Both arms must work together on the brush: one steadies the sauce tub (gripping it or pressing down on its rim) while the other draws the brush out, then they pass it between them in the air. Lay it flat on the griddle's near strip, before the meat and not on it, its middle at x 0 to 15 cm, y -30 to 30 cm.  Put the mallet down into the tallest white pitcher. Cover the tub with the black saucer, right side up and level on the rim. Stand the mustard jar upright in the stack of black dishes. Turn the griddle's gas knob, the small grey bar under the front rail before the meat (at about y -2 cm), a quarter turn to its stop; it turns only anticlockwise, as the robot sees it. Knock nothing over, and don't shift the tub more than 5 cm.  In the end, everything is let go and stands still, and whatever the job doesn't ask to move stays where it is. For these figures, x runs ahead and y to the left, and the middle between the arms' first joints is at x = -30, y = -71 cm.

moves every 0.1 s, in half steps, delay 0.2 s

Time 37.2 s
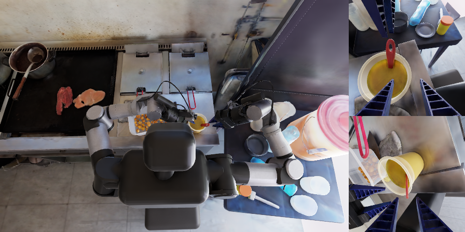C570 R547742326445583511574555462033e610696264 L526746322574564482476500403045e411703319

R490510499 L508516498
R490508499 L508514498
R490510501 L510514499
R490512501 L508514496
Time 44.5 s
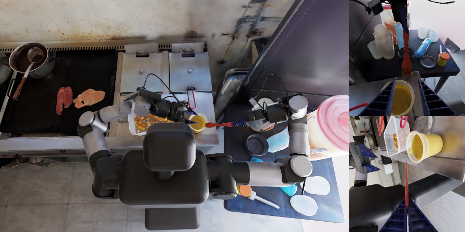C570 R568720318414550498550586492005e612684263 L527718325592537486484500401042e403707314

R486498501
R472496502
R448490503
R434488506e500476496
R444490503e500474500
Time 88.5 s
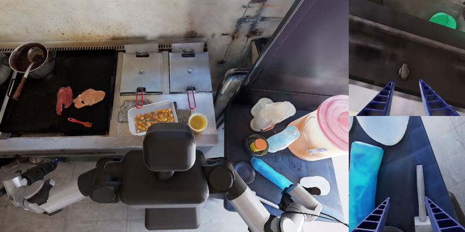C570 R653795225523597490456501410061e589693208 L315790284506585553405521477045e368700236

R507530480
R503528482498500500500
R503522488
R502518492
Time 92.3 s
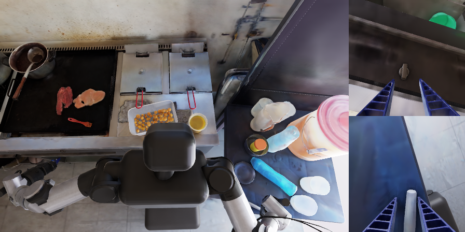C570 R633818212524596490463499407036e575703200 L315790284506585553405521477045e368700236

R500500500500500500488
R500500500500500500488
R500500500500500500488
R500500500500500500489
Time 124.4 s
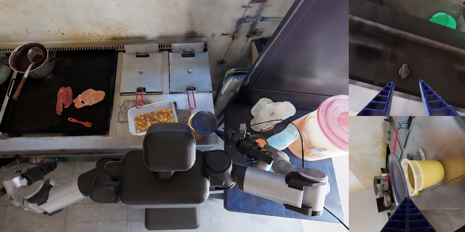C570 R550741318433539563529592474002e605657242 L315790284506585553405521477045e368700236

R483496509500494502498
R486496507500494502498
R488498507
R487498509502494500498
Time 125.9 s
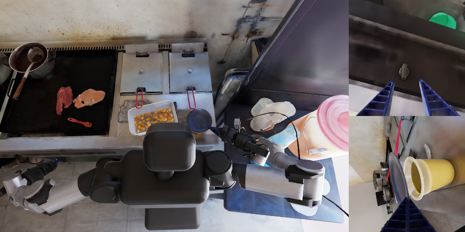C570 R543742323428538558530592476002e607660249 L315790284506585553405521477045e368700236

R498518502
R498510500
R498510500
R498512502
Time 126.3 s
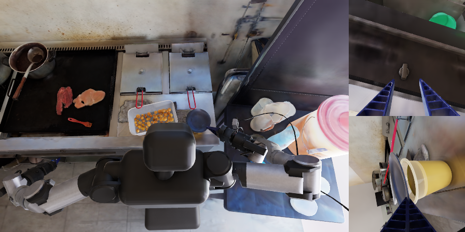C570 R543746324428538558530592476002e608662254 L315790284506585553405521477045e368700236

R498514502
R498510500
R498508500
R498506500
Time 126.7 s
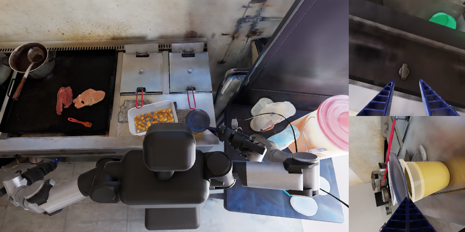C570 R542748324428539558531592476002e609663256 L315790284506585553405521477045e368700236

hold
hold
hold
hold
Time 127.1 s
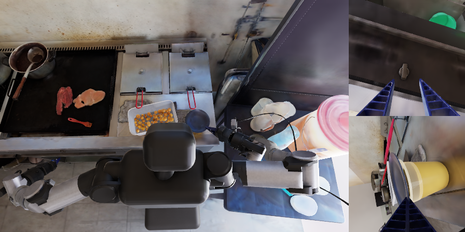C570 R542749324428539558530592476002e609663257 L315790284506585553405521477045e368700236

R500500498500500500514
R500500498500500500512
R500500500500500500509
R500500500
R504500496
R508500492
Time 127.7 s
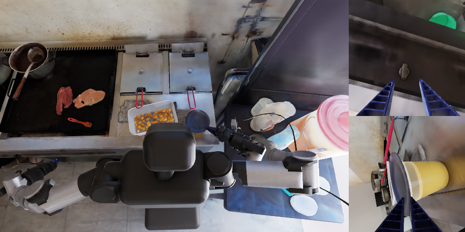C570 R542749324428539558530592476013e609663257 L315790284506585553405521477045e368700236

R521500487
R527500481
R540488472498502500540
R548474465498502500540
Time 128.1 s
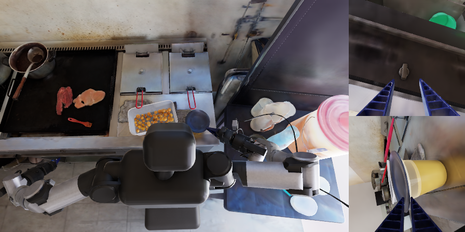C570 R544749322428538558530592477013e609663255 L315790284506585553405521477045e368700236

R535480480500502498533
R539472476502500498540
R550456461502500500540
R552464467500502498534
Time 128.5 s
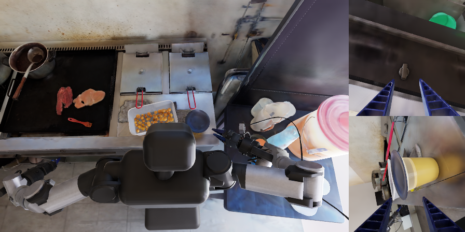C570 R551745316428539557530592476061e606659247 L315790284506585553405521477045e368700236

R535474478500502498517
R517486491500500500506
R508496496
hold
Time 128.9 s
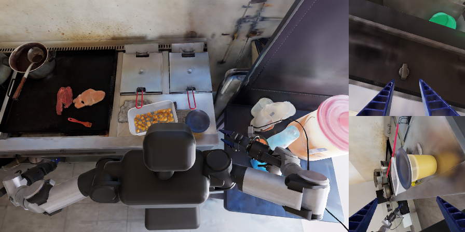C570 R559738310428539558530592476102e603655240 L315790284506585553405521477045e368700236

hold
hold
hold
hold
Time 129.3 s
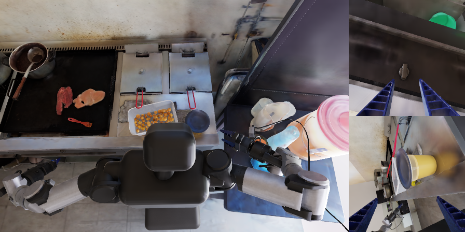C570 R560738310428538558530592476102e603655240 L315790284506585553405521477045e368700236

hold
hold
hold
hold
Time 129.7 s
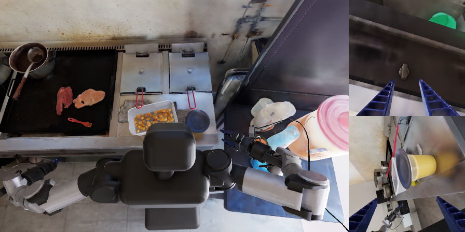C570 R560738310428539558530592476102e603654240 L315790284506585553405521477045e368700236

hold
hold
hold
hold
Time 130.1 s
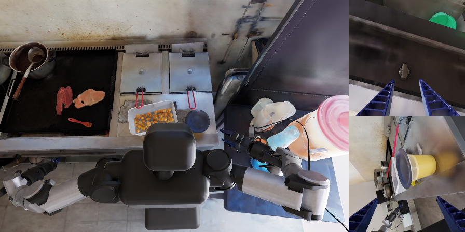C570 R560738310428539558530592476102e603654240 L315790284506585553405521477045e368700236

hold
hold
hold
hold
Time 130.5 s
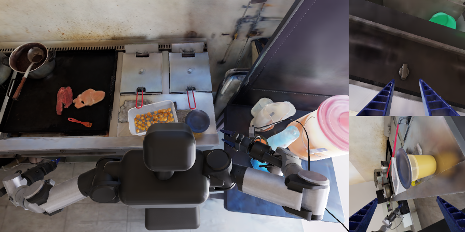C570 R560738310428539558530592476102e603654240 L315790284506585553405521477045e368700236

done
